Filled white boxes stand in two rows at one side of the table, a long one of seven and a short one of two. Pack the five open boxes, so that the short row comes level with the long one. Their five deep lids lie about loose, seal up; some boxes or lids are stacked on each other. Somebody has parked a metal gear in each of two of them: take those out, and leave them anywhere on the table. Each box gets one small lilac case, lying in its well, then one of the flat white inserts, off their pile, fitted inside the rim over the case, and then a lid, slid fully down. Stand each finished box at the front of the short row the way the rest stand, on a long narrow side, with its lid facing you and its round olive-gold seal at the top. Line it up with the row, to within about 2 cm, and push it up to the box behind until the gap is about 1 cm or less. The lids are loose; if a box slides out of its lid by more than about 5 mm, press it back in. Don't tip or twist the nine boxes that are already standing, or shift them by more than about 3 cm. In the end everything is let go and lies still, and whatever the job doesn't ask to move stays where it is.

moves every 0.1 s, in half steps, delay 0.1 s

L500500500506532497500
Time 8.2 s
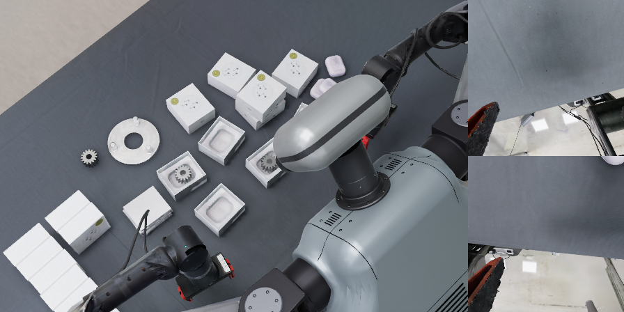C565 R590822412512598487561503579092 L493818317516598494586489550092

L497500500510566496500
L499500501513574496500
L499500501513574496500
L497500500513574496500
L497500500511574497500
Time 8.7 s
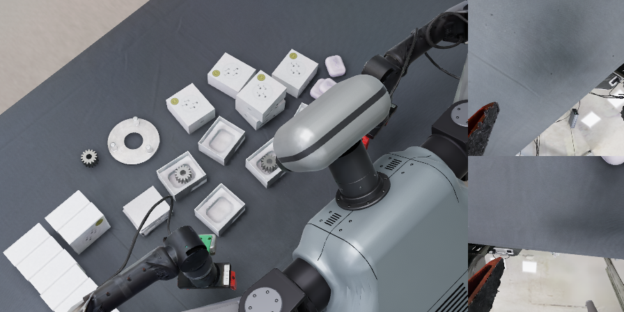C565 R590822412512598487561503579092 L493818317517598494597483485092

L497500500507542499500
L497500500501510499500
hold
hold
hold
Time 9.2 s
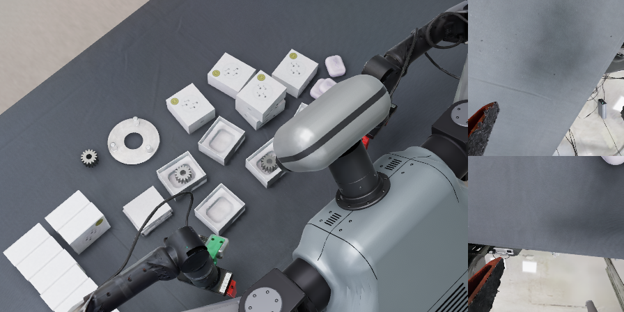C565 R590822412512598487561503579092 L493818317517598494592482466092

hold
L497506525506504500500
L498522586517514497500
L501536658533528493500
L512544707543538492500
L518540717544540496500
L526530690540534500500
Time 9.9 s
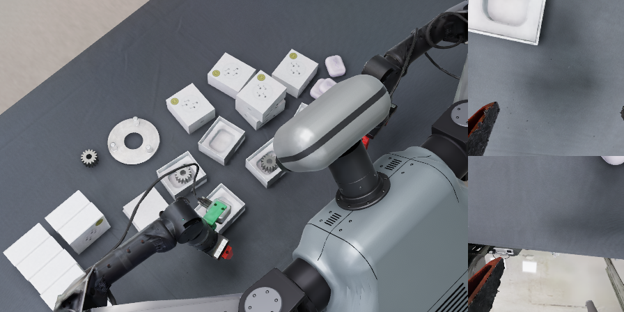C565 R590822412512598487561503579092 L492826354522596516581492442092

L524516628528524500500
L519506554510510499500
L507504513
L500502503
hold
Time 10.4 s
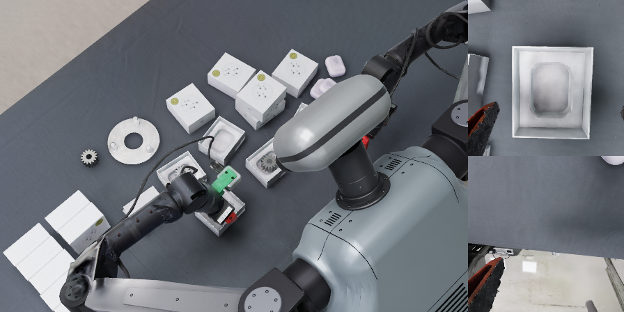C565 R590822412512598487561503579092 L495827370524594525574499433092

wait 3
L501512504
L501534513
L501542513
L503524509
L501504504
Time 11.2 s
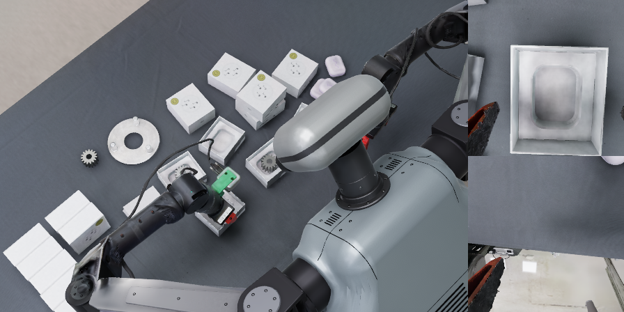C565 R590822412512598487561503579092 L496834371524594524575498434092

hold
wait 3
L500502503
L500504503
L499506504500502500500
L499506504
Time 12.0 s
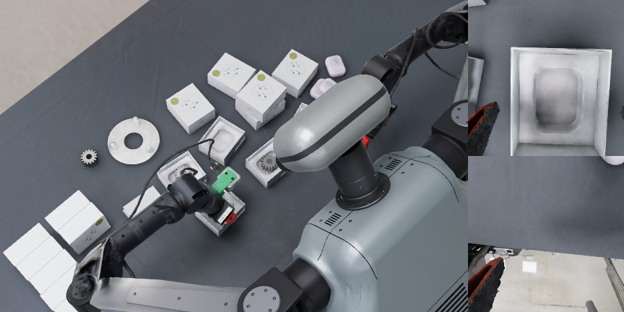C565 R590822412512598487561503579092 L495834372524594525574499433092

L501516501
L504522499
L503520497
L501516499
L500518500
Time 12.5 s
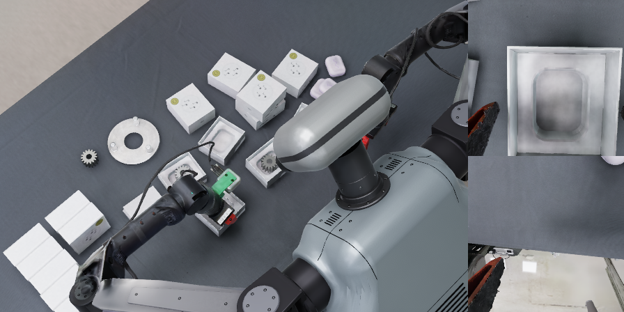C565 R590822412512598487561503579092 L495838372524594525574499433092

L503520500
L503514500
L501508501
L500504500500500500460
L501502499500500500460
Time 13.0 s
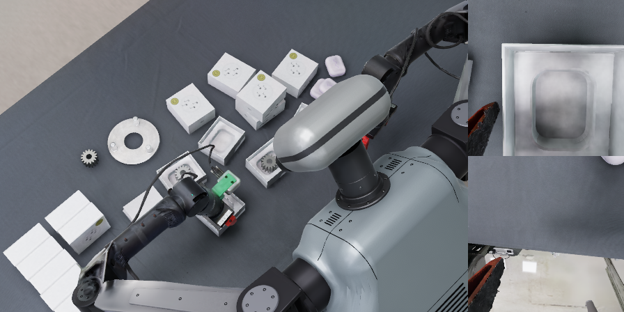C565 R590822412512598487561503579092 L495840372524594525574499433082

L501502499500500500460
L501502499500500500460
L501502499500500500460
L501490499
L501478499
L501472499
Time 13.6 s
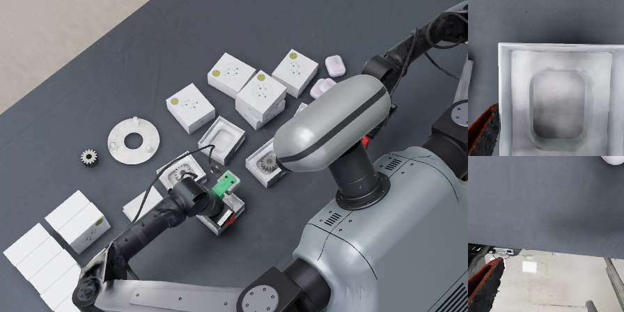C565 R590822412512598487561503579092 L496839373524594525574499433082

L497468500
L500468497
L497480497
L497492497
L496498496
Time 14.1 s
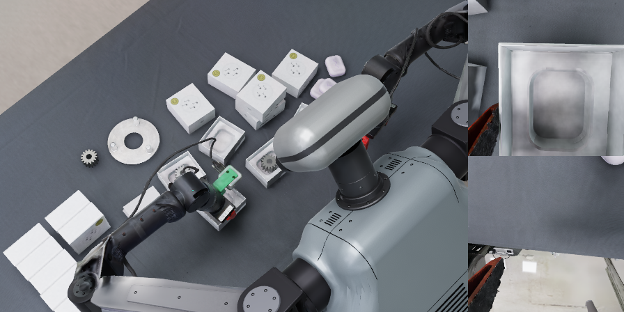C565 R590822412512598487561503579092 L496834373524594526574500432082

L496498496
L497498494
L497498494
hold
hold
hold
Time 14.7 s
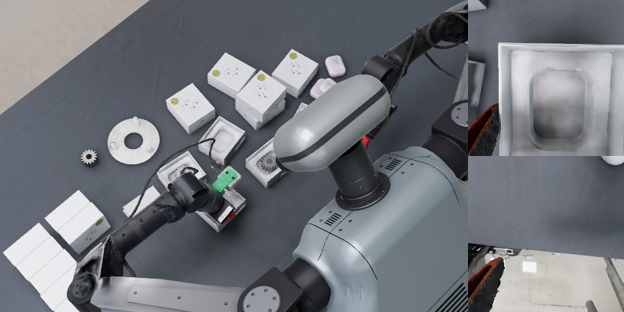C565 R590822412512598487561503579092 L496834372524594525574499433082

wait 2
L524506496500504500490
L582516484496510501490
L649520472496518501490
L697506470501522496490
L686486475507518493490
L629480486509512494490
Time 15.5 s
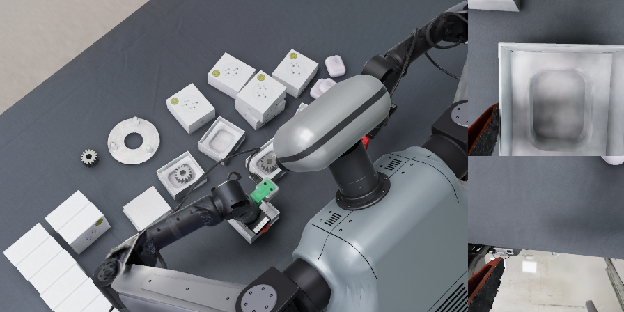C565 R590822412512598487561503579092 L525836365524595521568498427082

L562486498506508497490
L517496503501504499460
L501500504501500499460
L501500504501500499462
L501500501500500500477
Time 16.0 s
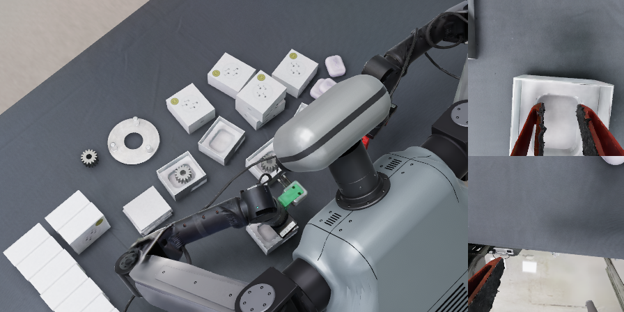C565 R590822412512598487561503579092 L532834364527594522566499425005

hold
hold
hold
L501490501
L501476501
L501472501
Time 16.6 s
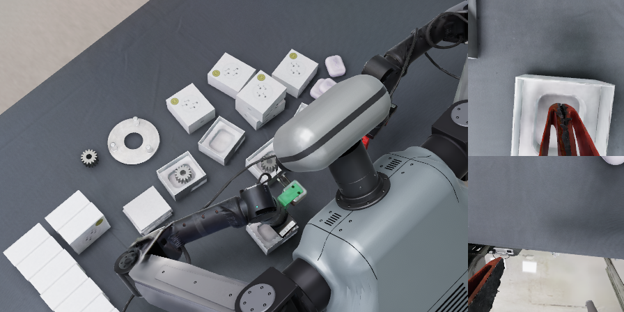C565 R590822412512598487561503579092 L532833365526594522567499426000

L504472499501502499540
L503472497500502500540
L503476497500502500540
L504476499500502500540
L506472497500500500540
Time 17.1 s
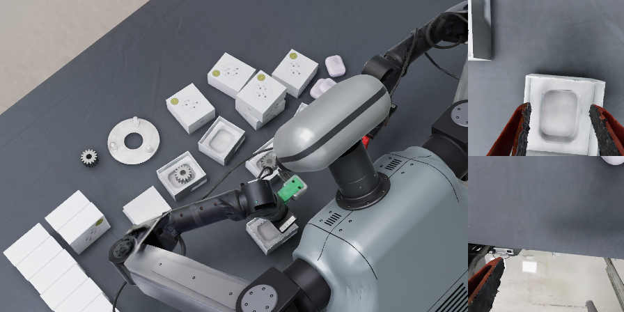C565 R590822412512598487561503579092 L532827365526594522566499425058

L503466500501502499533
L504468499500502500517
L503480497500500500506
L506490497
L504498496
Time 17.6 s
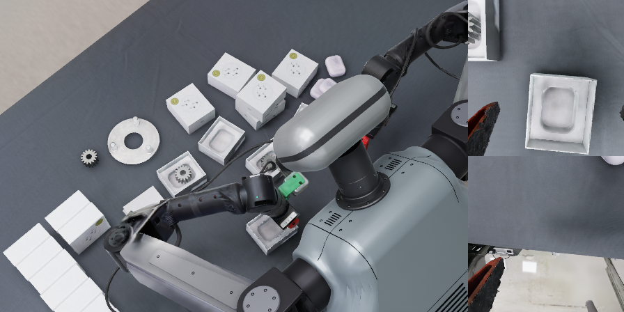C565 R590822412512598487561503579092 L532821365526594523567500425091

L504500496
L504500496
L504500499
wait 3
L497502500
L487506501497502503500
L470514504494504503500
L453522509493504504500
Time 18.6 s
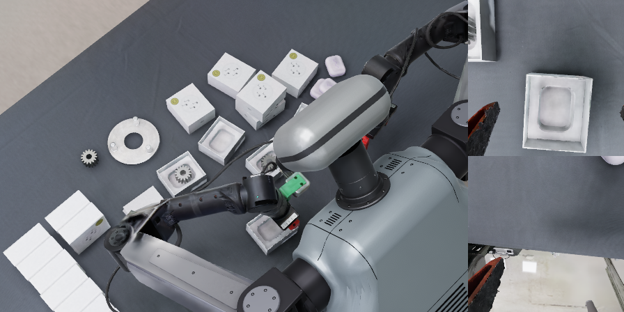C565 R590822412512598487561503579092 L532822365527594520563498423091

L432526513491502506500
L421528516489504506500
L409528516489502503500
L399526517489500500500
L388522514490500498500
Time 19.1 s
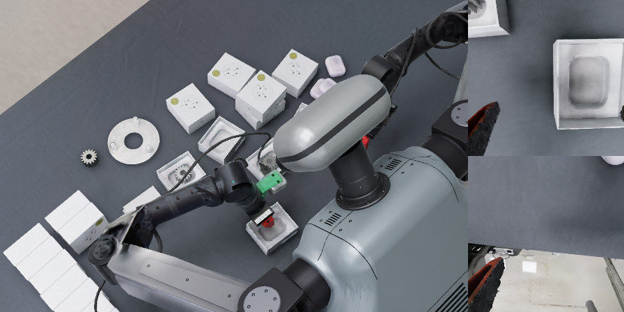C565 R590822412512598487561503579092 L515828367526596510558492419091

L381518515494496497500
L377514514497494494500
L371508511502492493500
L367502510506490494500
L366498505509490494500
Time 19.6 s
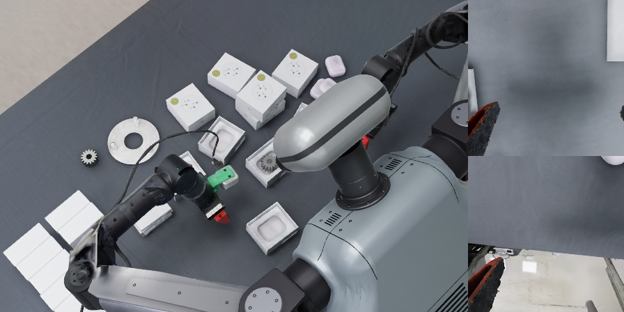C565 R590822412512598487561503579092 L488831371532594509556489418091

L367492504511488494500
L373488501513486496500
L381486499514486500500
L394486494514488500500
L411486492511490500500
